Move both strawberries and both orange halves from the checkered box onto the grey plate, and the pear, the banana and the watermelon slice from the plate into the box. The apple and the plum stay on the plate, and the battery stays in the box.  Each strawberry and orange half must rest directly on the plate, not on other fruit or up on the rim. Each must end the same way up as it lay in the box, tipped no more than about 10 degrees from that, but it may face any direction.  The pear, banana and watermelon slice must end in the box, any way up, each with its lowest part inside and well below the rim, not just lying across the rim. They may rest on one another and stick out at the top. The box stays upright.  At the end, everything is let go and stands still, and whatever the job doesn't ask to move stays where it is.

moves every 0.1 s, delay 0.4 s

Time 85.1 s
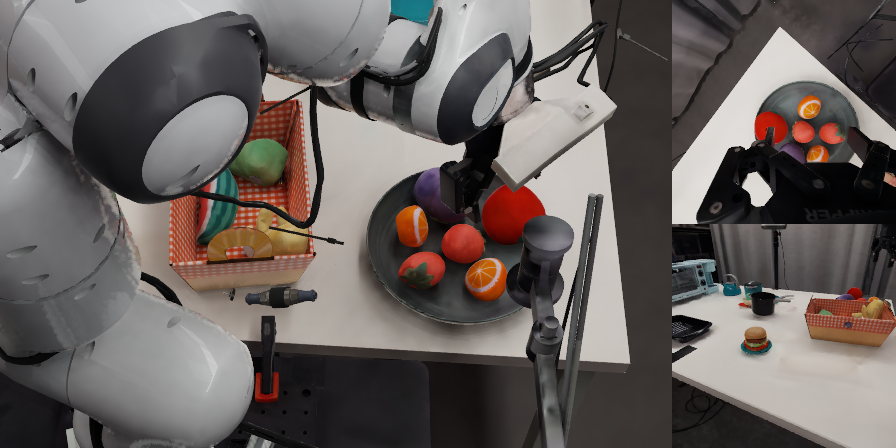C555 R542730420520598498422515439087e459602353

R487499498500498504500
R491498498500499503500
R495499498
R497500498
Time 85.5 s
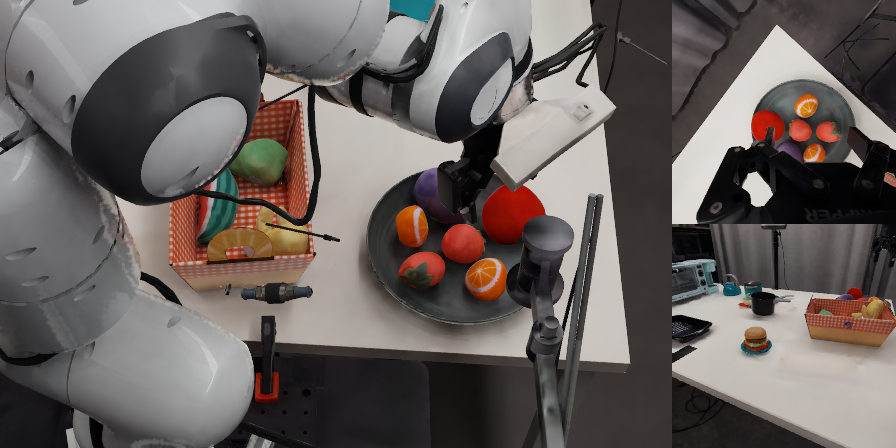C555 R540730420518598497422512439087e459602352

R498501499
R499501499
hold
hold
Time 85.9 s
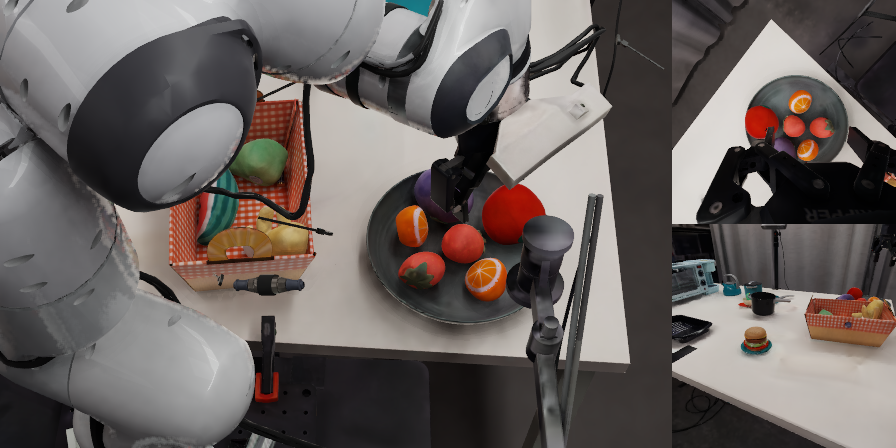C555 R538730420515599497422510438087e458602351

hold
hold
hold
hold
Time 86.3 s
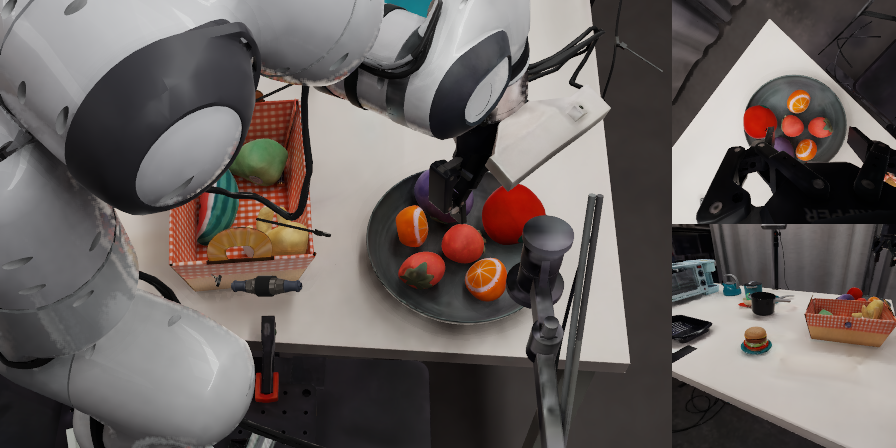C555 R537730420515599497422510438087e458601351

hold
hold
hold
hold
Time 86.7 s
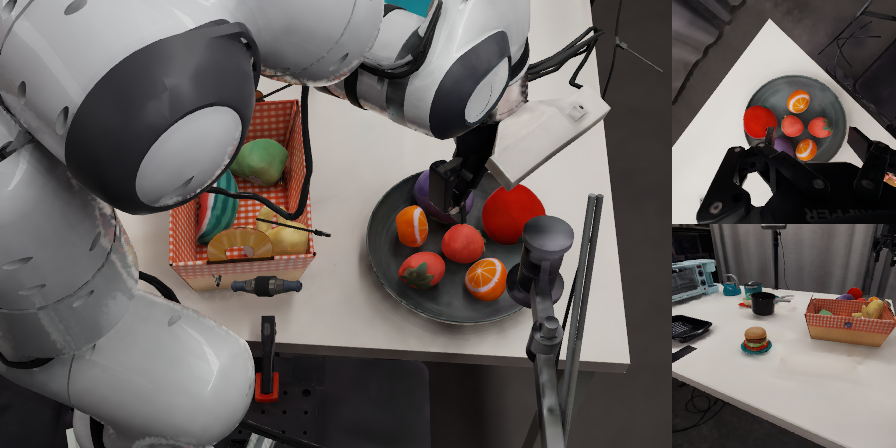C555 R537730420515599497422510438087e458601351

hold
hold
hold
hold
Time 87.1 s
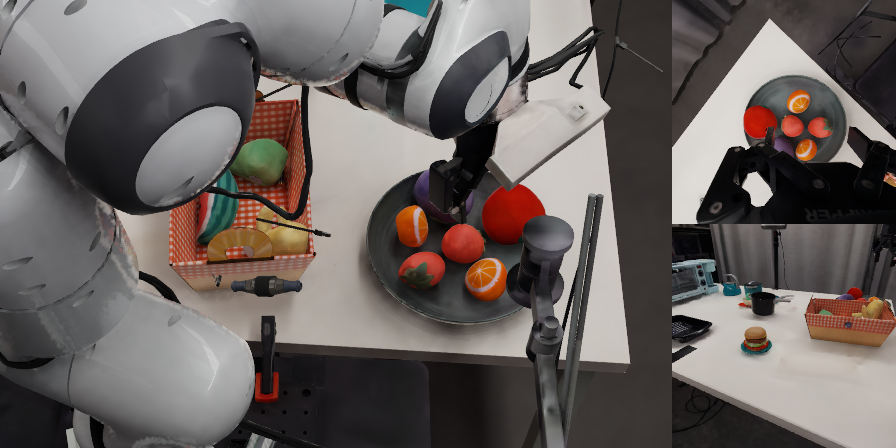C555 R537730420515599497422510438087e458601351

done
